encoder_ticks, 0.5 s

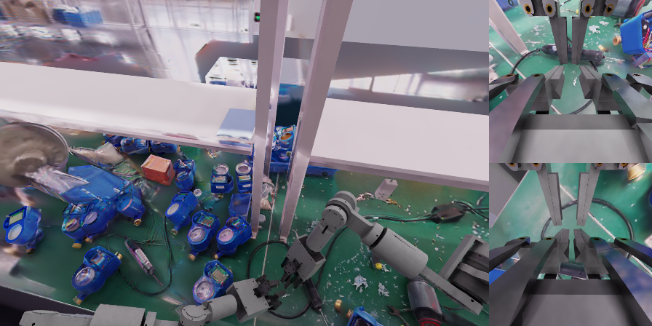R joints 123 -79 -121 -81 45 92 -69, 381 -151 113, -12 23 -97, 88 47 0, 7. L joints 71 100 -13 -65 27 34 -59, 361 -121 106, 36 -67 -65, -88 -47 0, 23. Torso joints 88. Base. Camera 106 -2 954, 71 -1 -71, 0 -100 1
3444,1149,673,1128,2563,3100,1266,7,2857,3191,1897,1310,2359,2429,1381,23,88,0,0,2048

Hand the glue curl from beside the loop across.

3444,1149,673,1128,2563,3100,1266,6,2854,3189,1899,1310,2359,2430,1380,24,88,0,0,2048
